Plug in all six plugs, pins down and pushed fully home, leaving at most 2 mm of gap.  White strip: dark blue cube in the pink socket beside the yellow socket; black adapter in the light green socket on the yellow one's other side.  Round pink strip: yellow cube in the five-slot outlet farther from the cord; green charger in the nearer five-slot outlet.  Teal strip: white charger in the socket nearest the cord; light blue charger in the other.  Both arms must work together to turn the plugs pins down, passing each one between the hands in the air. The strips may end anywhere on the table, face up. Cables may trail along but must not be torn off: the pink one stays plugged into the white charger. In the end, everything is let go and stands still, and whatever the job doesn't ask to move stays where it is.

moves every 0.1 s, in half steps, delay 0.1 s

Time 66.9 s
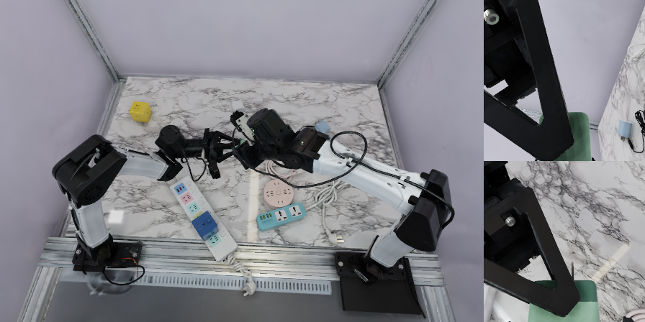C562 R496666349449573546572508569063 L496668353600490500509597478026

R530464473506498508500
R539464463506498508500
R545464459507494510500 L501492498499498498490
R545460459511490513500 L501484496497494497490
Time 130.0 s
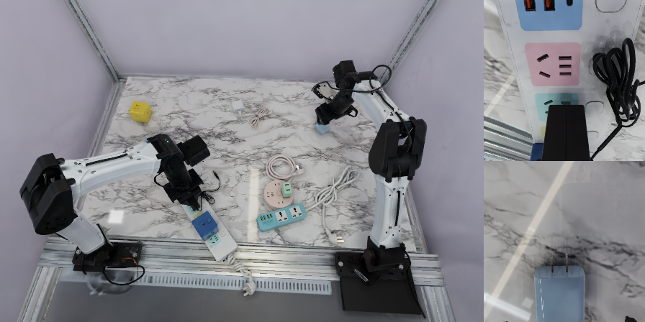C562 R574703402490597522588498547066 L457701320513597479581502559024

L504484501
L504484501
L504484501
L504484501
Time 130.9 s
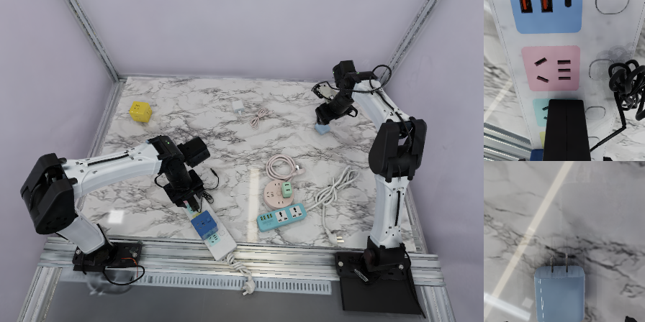C562 R574703402490597522588498547066 L457701321513597481581501559046

L502496499
hold
L500492500501498498500
L501484504504498495500
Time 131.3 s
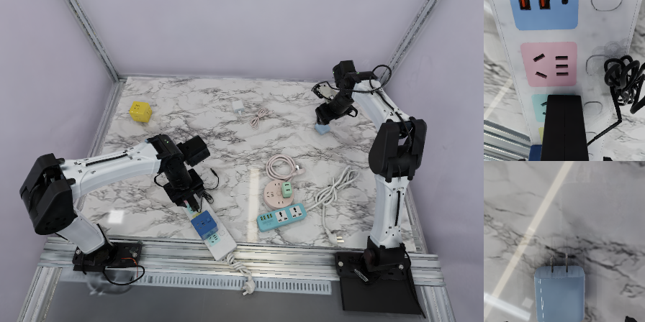C562 R574703402490597522588498547066 L457700321513597481581501559046

L499464510510496488500
L498446514513494483500
L502442521521504483500
L508448525525514486500
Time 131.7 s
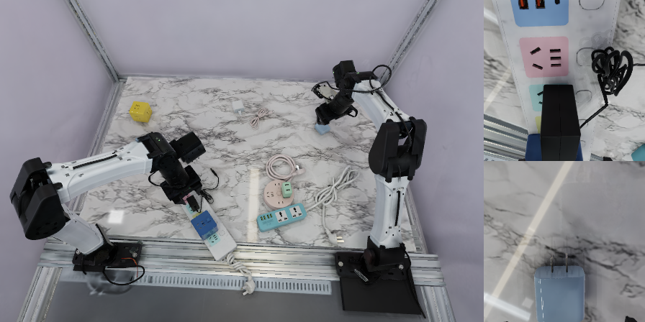C562 R574703402490597522588498547066 L457694322519597485580493560046

L519466528529528494500
L524480534534536499500
L528488535538542505500
L530492535539546509500
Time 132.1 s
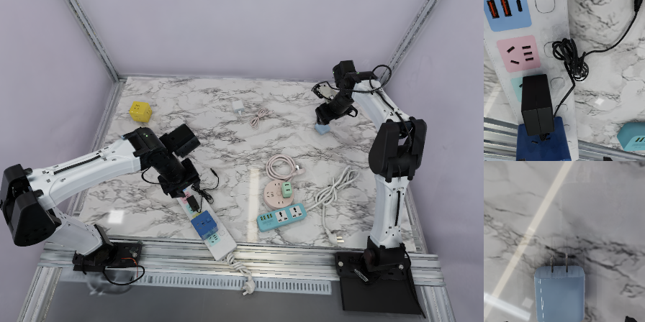C562 R574703402490597522588498547066 L459687325524597494585482550046

L535496537540548511500
L539500540540548513500
L539506538539548515500
L543506539539548515500
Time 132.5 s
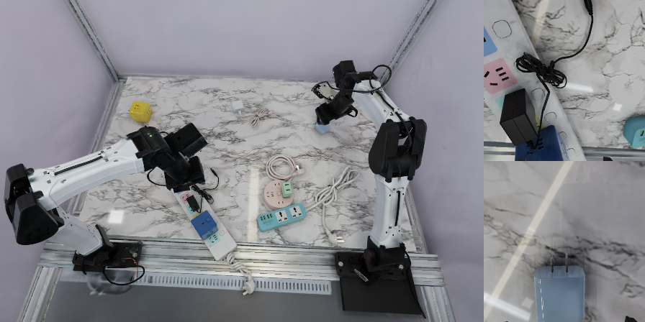C562 R574703402490597522588498547066 L463684328523597504593477530046

L547504540541548516500
L551502541541548516500
L553502542541548516500
L553502540541548516500
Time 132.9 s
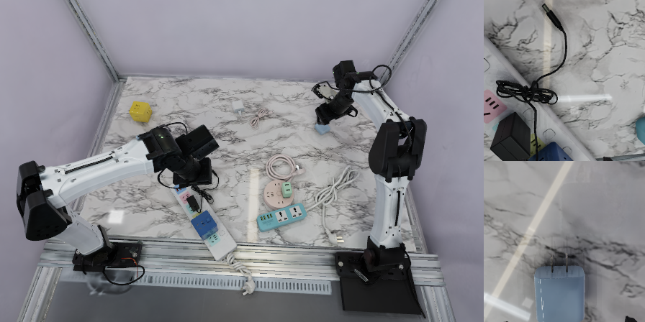C562 R574703402490597522588498547066 L468683331518597514598481501046

L556502539543546518500
L558502537543546518500
L561500536543546518500
L561498536543546518500
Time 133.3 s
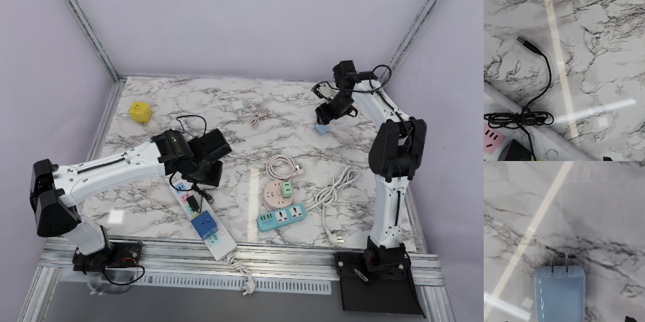C562 R574703402490597522588498547066 L475682334516596525597490476046

L561496534544546521500
L564494532544544521500
R491518504498498499500 L565496529544544521500
R479536507 L563496528544542521500
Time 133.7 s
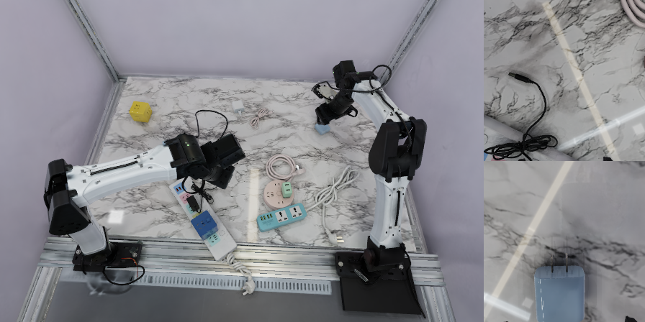C562 R574703402490597522588498547066 L482680336515592535588504454046

R479534507 L549498526535530516500
R483544508494498500500 L551496525535530516500
R492542508 L552494521535530516500
R497532510496502501500 L548496520532524513500
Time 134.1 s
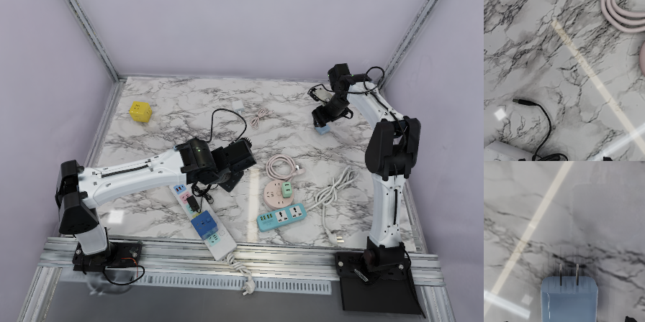C562 R572708403491598520587498548066 L487679337514589544578517440046

R499530504 L548498514532524513500
R498522506498502499500 L544500514528520510500
R498520506498502499500 L543498516528518510500
R498520508 L544498514527516508500
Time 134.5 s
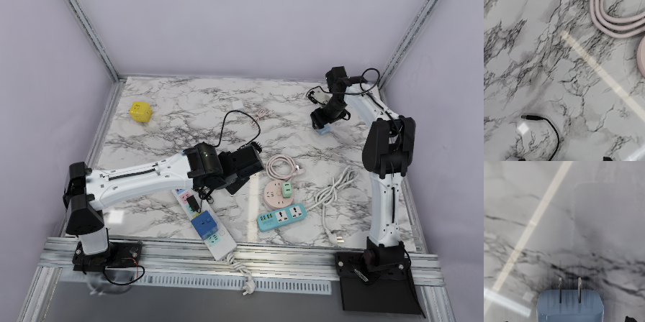C562 R572712403491598518587499549066 L491678337514586550568528432046

R498518506 L539500515523512507500
R499520504498502501500 L538500513524510505500
R498520506 L536500512522510504500
R498522506498502501500 L536502512522510504500
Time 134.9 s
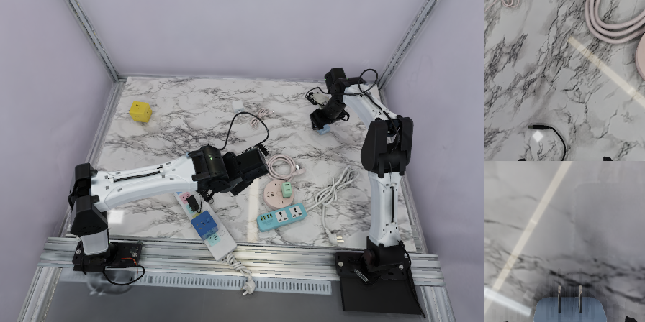C562 R572714403491598517587500549066 L494677338514583554562535429046

R499518504 L532502511518506503500
R499510504 L530504513516502500500
R499504504 L525504513513500497500
R499502504 L522506510513500497500
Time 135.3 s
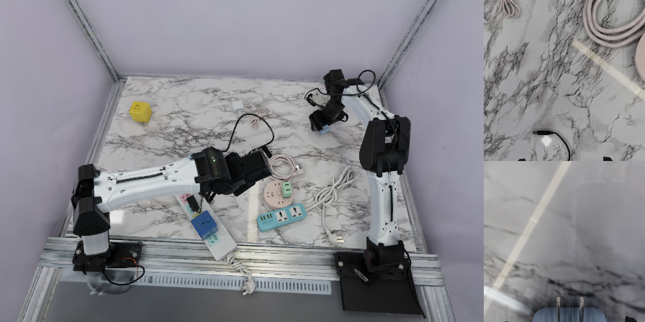C562 R572716404491598515587500549066 L495676338515582556558539428046

R499504502 L522506510511500497500
R500506500 L522506510511498497500
R500506500 L518508509511498499500
R500506500 L513508506507498498500
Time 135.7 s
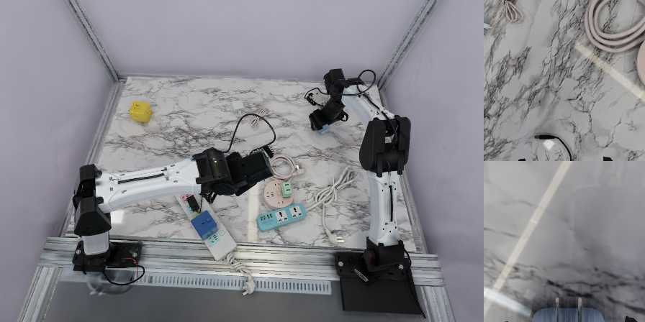C562 R572715404491598516588500548066 L497677338515580558558541429046

L507500504
L503496503
hold
L496500499
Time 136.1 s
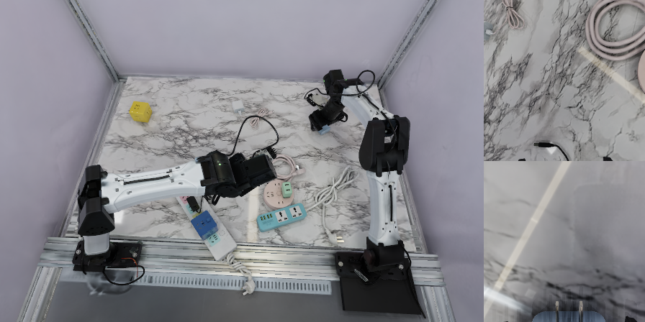C562 R572716404491598515588500548066 L499677339516578560558542431046

L494500498
L494500498
L494500498
L497500497
L497500497
L497500497
L496500499
L497500497
L497500497
L497500497
L496500499
L496500499
L497500497
R500500500500498500460 L497500497
R500500500500500500460
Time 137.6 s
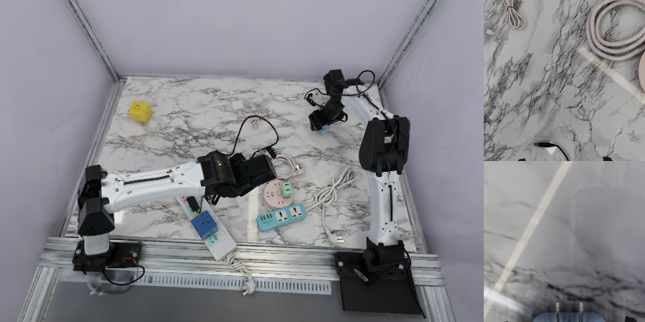C562 R572716404491598516588500548059 L499677339515578560559542431046

R500500500500500500460
R501500498500500500460
R501500498500500500460
R501500498500500500460
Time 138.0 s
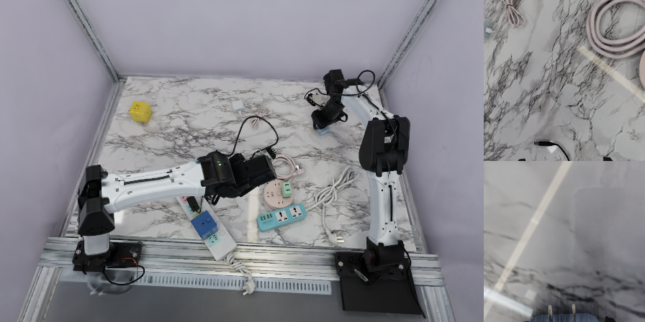C562 R571716404491598516588500548042 L498678339515578560558542431046

R500486500 L507496498503506503500
R501474498 L511496497507510504500
R497446495 L522496496514518510500
R494416490501502502490 L532494497518524516500
R494408492 L535492500522526517500
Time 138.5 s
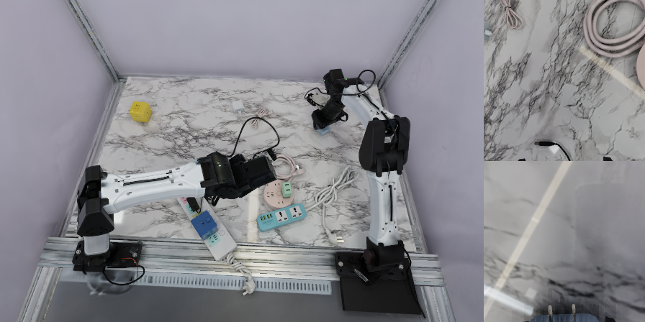C562 R572716404491598515588501548042 L498677338515578560556543430046

R486400475506504508490 L540490505525526515500
R478388461509508513490 L547490509527524516500
R470374450512510518490 L551492510529526516500
R471388463512508516490 L547496511525520513500
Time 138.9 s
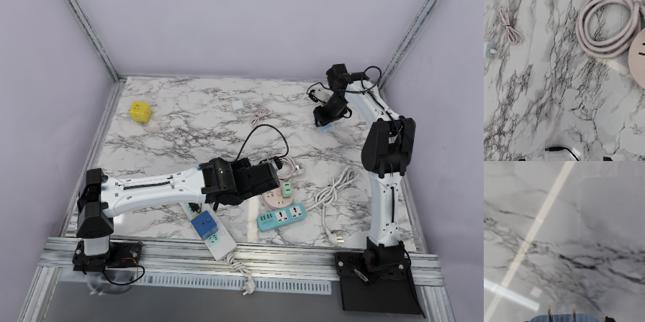C562 R571707401489598515589503546042 L502676336518575564542553426046

R466402459514508518490 L545500509527520516500
R465422447511510520490 L547498509529520516500
R464430430508512523490 L552496506531522517500
R469432456512508518490 L547498509525518513500
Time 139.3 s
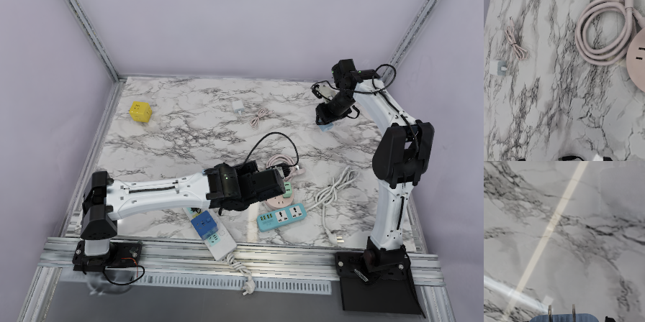C562 R568696395483597519590508543042 L505675335519571567532560427046

R463424463515508521490 L546496507525518513500
R459432455515510521490 L548492507527518514500
R455446429508510523490 L551492504531520517500
R461450445507508519490 L547494503525516513500
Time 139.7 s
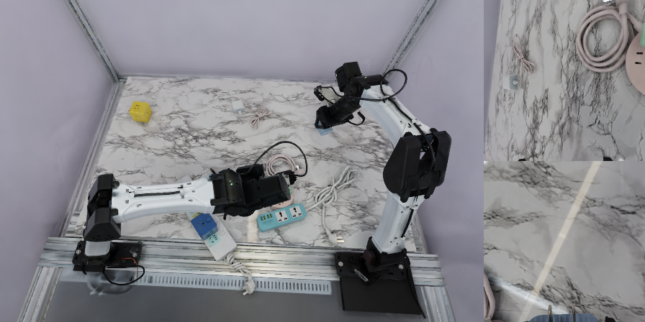C562 R564689384476595521591515538042 L509675334521566572519569430046

R453448453505508520490 L545496502525516515500
R449456452500510521490 L545496502527516516500
R440470431492510521490 L549494501531518517500
R450472440493508517490 L543496502527514514500
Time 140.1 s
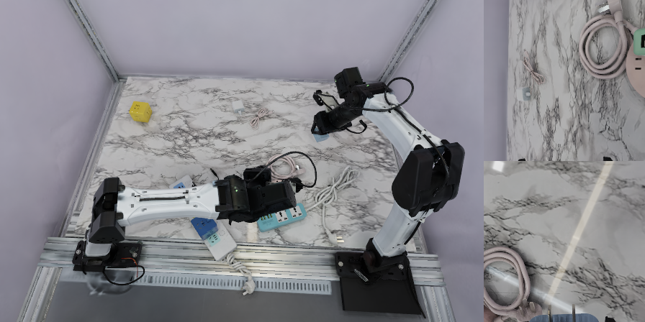C562 R558685376470593521591522534042 L513674333523562575508576435046

R445470445489508516490 L544496498527514516500
R443472444482510514490 L546494500529514516500
R435482430472512511490 L551492498532516519500
R449482438477508508490 L542496499527512514500
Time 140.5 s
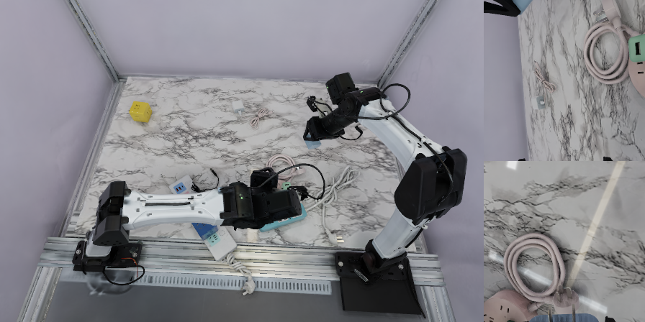C562 R550684368465592516591530529042 L516673331525557578496581442046

R449482438472510505490 L542496497529514516500
R448480442471510500490 L544496498530514519500
R443480443469510500490 L546496498532514519500
R441486444468508495490 L548504499531512521500
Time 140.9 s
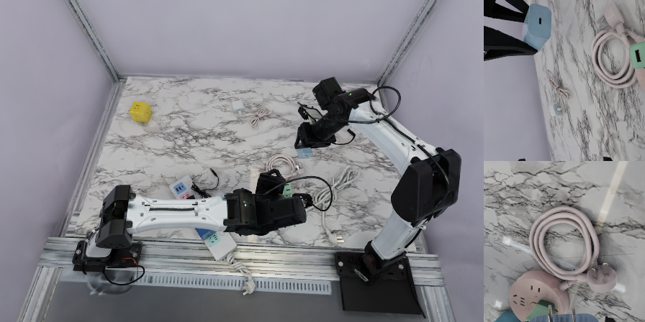C562 R542682359464593506591534522042 L520672329527551581485586451046

R454500448467508493490 L547504503529512521500
R469502456469510491490 L543502508528510518500
R475500462473508492490 L539500509525508513500
R481496470479506494490 L533498509522504510500
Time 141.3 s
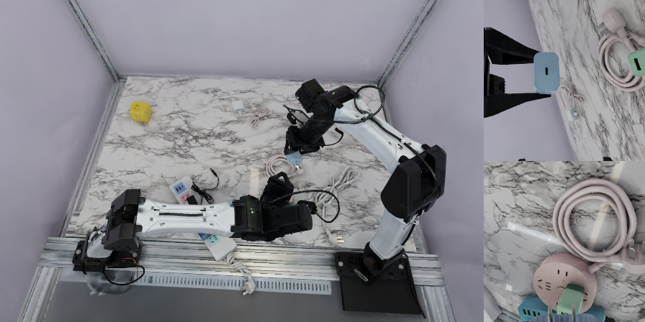C562 R534682353467594495593534516042 L524673328529546584473588461046

R486494475485504496490 L530502513517502505500
R489494478487504496490 L526506518514500502500
R489494480488502497490 L525510522510498501500
R488494482490502497490 L523514523510498501500
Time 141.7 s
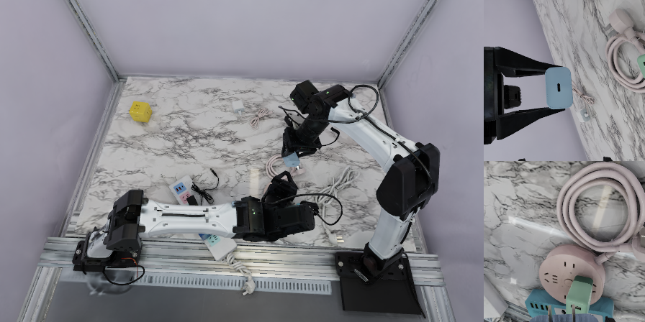C562 R532682351468594491594533512042 L526672328530543585469589466046

R488496482490502497490 L522518525508498500500
R490496483490502497490 L520516526508498500500
R491496487492500498490 L517514528508496500500
R493494490494500498490 L514518525506496502500
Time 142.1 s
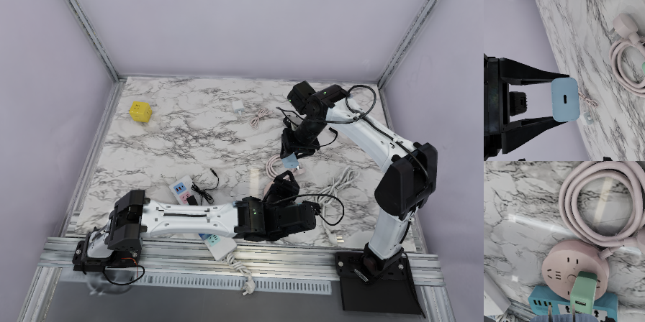C562 R531682350469594489594532511042 L528672329531542585469589467046

R494494492 L513520520506496502500
R494494492 L514518518506496502500
R496494493 L514518518506496502500
R496496493 L512518518506496502500
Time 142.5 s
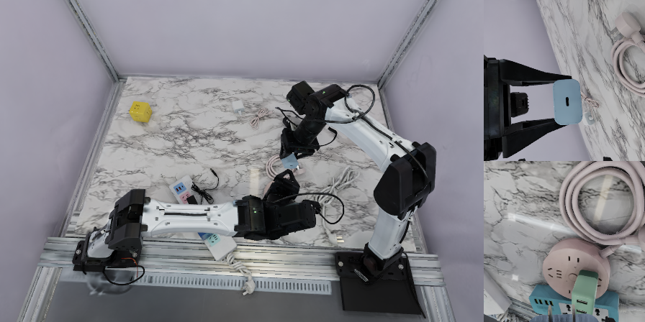C562 R531682350469594488594532510042 L528672330531542585469589468046

R498498493 L510514515506496502500
R499500496 L507502512504496499500
L505488505504498495500
L501482502
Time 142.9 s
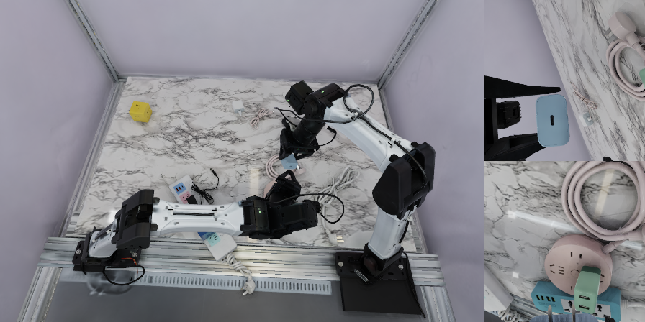C562 R530682349470594487594532510042 L529676332529541587467589469046

L500488500
L496494499
L496496499
L496496499
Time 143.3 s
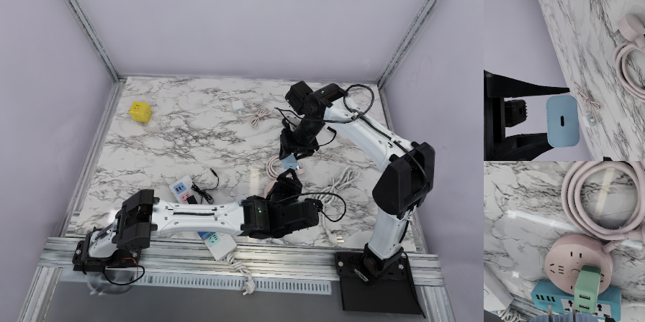C562 R530682349470594486594532510042 L530675332529539587469590470046

L496496499
L496496499
L496496499
L496498499
L496496499
L496498499
L496496499
L498496499
L498496499
hold
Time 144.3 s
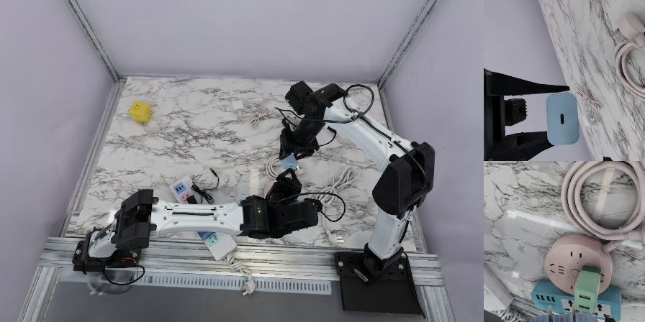C562 R530682349470594486594532510042 L529675332529539587469590470046

hold
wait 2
L504508514499496502500
L506512531501494502500
L511514536501492502500
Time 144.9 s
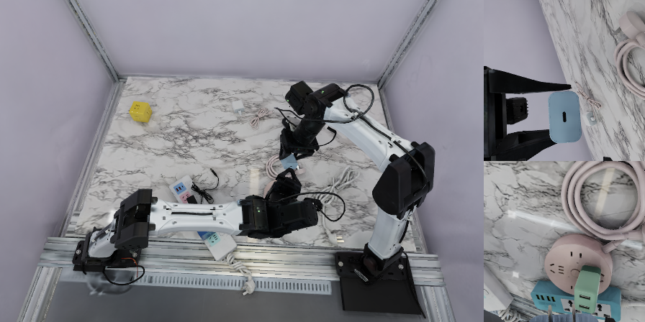C562 R530682349470594486594532510042 L529674332529539587469590470046

L514520537501492502500
L518532532501494502500
L518546524500494506500
L518550524500496508500
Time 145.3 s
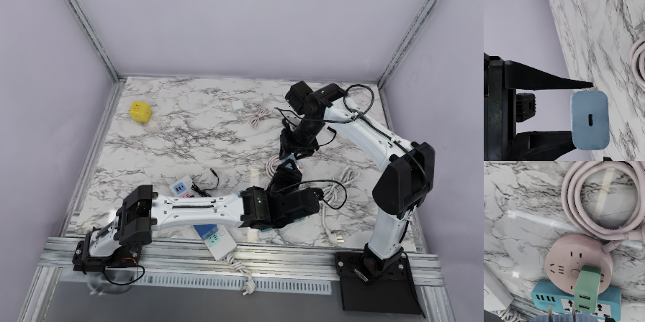C562 R530682349470594486594532510042 L530671338527538588474591469046

L521544522500496506500
L514538518500496506500
L514534516501496504500
L515534515501496504500
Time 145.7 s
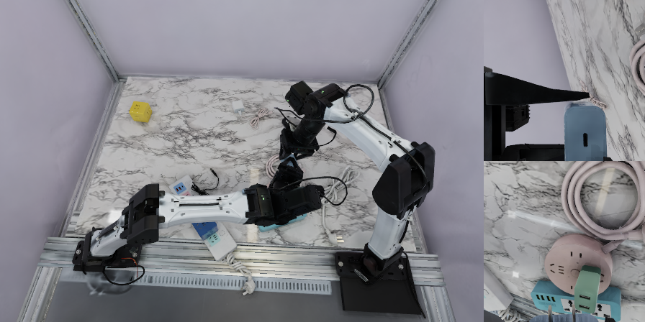C562 R530682349470594487594532510042 L531674341525538589474591468046

L513536514500496506500
L512540518500496506500
L509540519500496508500
L509540519500496508500
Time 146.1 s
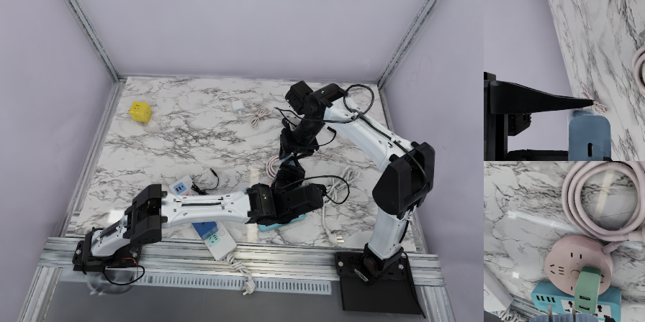C562 R530682349470594487594532510042 L532674341526538589475592468046

L510540517500496506500
L508540515500496508500
L504540514500496508500
L504540514500496508500
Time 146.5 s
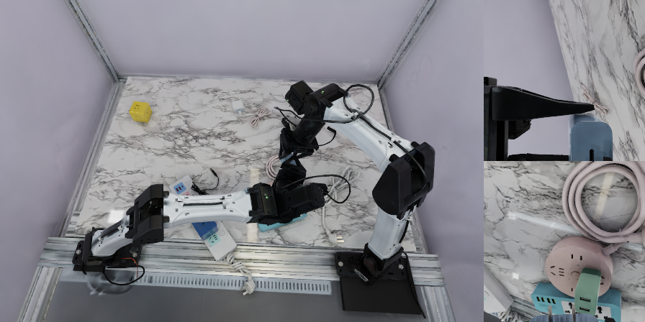C562 R530682349469594487594532510042 L533674342526537589476592468046

L503540513500496508500
L503540513500496508500
R501500496 L501538513500496508500
R502500494 L495530511500496508500
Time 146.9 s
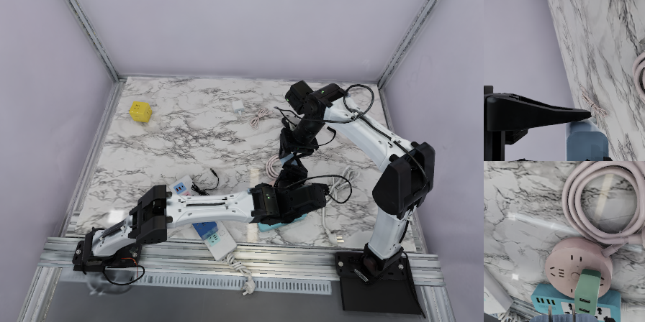C562 R530682350469594488594532510042 L534676342525538589475592468046

R502500492 L492518508500498506500
hold
R498500506 L506484487
R498500506 L507484483501504496500
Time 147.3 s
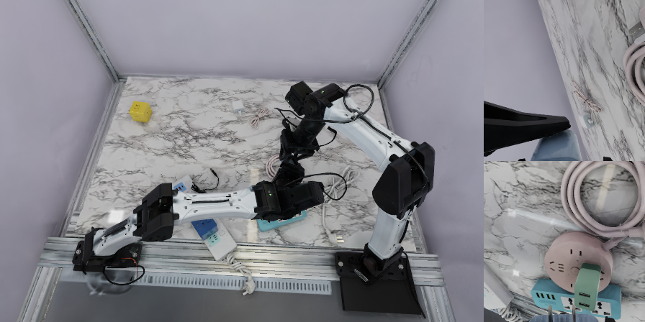C562 R530682348470594485594532510042 L532681346521539590472590467046

R498500506 L506484485
R498500506 L505486489
R498500506 L505486489
L504486493
L501486498
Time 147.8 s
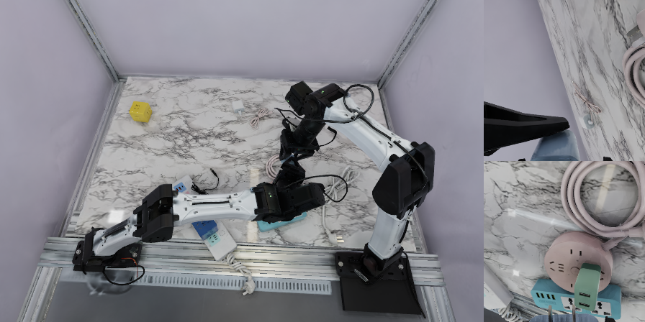C562 R530682348470594485594532510042 L533681345522539590471590468046

L499488502
L498488501
L499486502
L499490502
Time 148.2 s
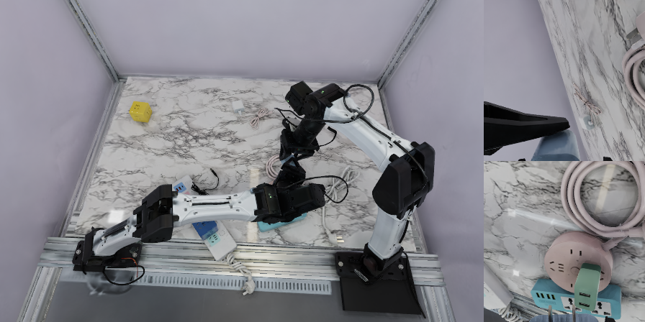C562 R530682348470594485594532510042 L533681344522539589472590468046

L499494502
hold
hold
hold
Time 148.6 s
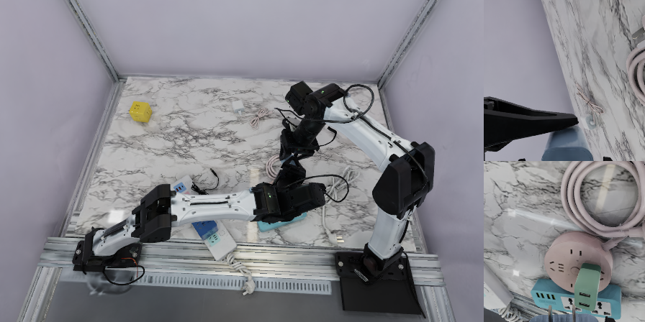C562 R530682348470594485594532510042 L533680344523538590473591468046

L500502500500500500460
L500502500500500500460
L500502500500500500470
L500500500501500498474
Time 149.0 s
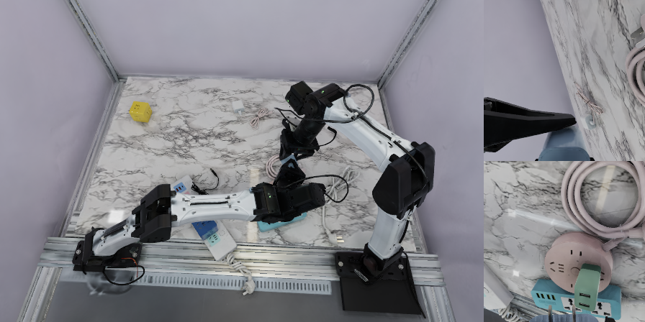C562 R530682348470594486594532510042 L533680344523539589472591468026

L500500500501500498474
L500500500500500500474
R500500500500500500524
R500500500500500500524
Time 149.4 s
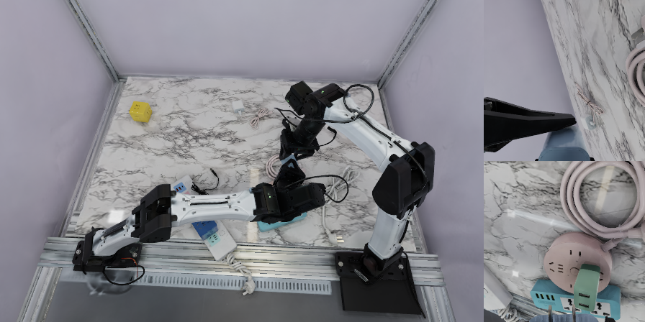C562 R530682348470594486594531510042 L533680344523538590473591468026

R500500500500500500523
hold
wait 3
R502498499
R502494501500500500500
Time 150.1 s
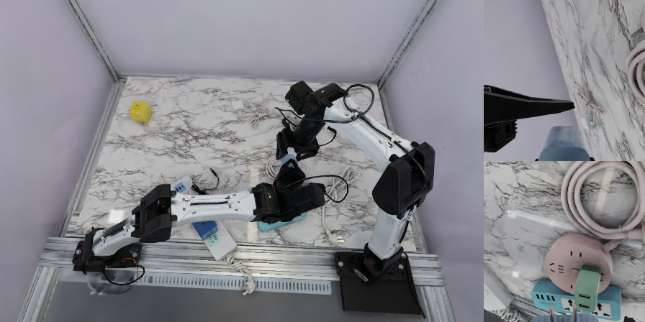C562 R530682349470594486594532510065 L533680344523538590473591468026

R506486502503502503500
R508478502505502504500
R513466504509504507500
R515450504512506508500
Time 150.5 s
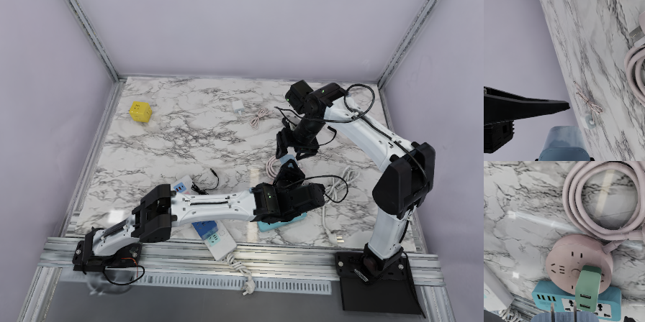C562 R530681349470594487594532510065 L533680344522539590472590468026

R516438517521506512500 L505498495492502492490
R515428527529504514500 L509500490483502485490
R504438551540500513500 L514502481471504477490
R495452571546498513500 L518500472461506470490
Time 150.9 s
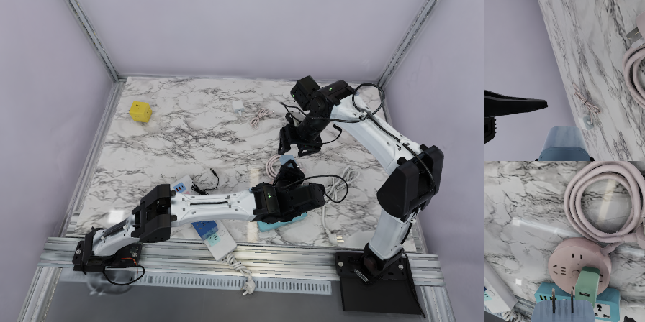C562 R532677351466594493593534510065 L533680344523541588473590466026

R483470591551494510500 L517506463452506466490
R478480602554492509500 L512510458447504466490
R484484579542492506500 L507506467458502474490
R481492584543492504506 L506502464458500474490
